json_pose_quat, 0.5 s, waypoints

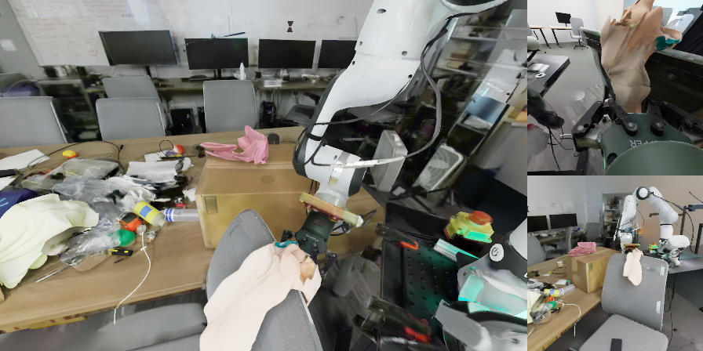R 389 152 272, 7 92 -39, 100 -4 8, 53. Camera 336 431 764, 37 -72 -59, -88 -47 3
{"arm": {"position": [0.389, 0.152, 0.272], "rotation": [0.358, -0.585, -0.593, -0.423], "gripper": 0.053}}

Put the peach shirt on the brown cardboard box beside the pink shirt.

{"arm": {"position": [0.380, 0.120, 0.374], "rotation": [0.360, -0.587, -0.591, -0.420], "gripper": 0.013}}
